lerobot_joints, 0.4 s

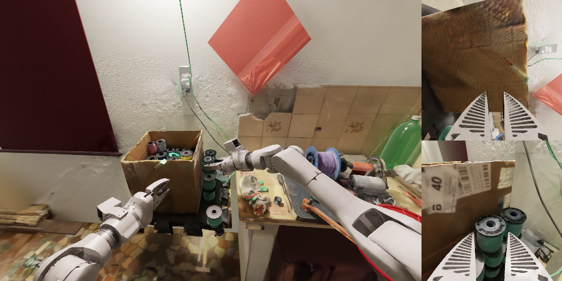R joints -35 -27 -35 -88 30 -42 20, 576 26 135, 60 63 -49, 72 -69 0, 66. L joints 109 18 -12 -134 -109 15 16, 366 198 182, 93 -31 -18, 14 -14 98, 31. Base. Camera -118 27 613, 89 0 -45, 0 -100 0
{"right_j1.pos": -35.1, "right_j2.pos": -26.6, "right_j3.pos": -34.7, "right_j4.pos": -88.3, "right_j5.pos": 30.2, "right_j6.pos": -41.7, "right_j7.pos": 20.5, "right_grip.pos": 55, "left_j1.pos": 108.8, "left_j2.pos": 18.2, "left_j3.pos": -12.2, "left_j4.pos": -134.5, "left_j5.pos": -108.6, "left_j6.pos": 15.3, "left_j7.pos": 15.8, "left_grip.pos": 26, "forward.pos": 0.0, "left.pos": 0.0, "turn_left.pos": 0.0}

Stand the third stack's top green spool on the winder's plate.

{"right_j1.pos": -33.9, "right_j2.pos": -25.3, "right_j3.pos": -35.3, "right_j4.pos": -86.2, "right_j5.pos": 29.8, "right_j6.pos": -41.0, "right_j7.pos": 20.6, "right_grip.pos": 55, "left_j1.pos": 108.8, "left_j2.pos": 18.2, "left_j3.pos": -12.2, "left_j4.pos": -134.5, "left_j5.pos": -108.6, "left_j6.pos": 15.3, "left_j7.pos": 15.8, "left_grip.pos": 26, "forward.pos": 0.1, "left.pos": -0.2, "turn_left.pos": 0.0}
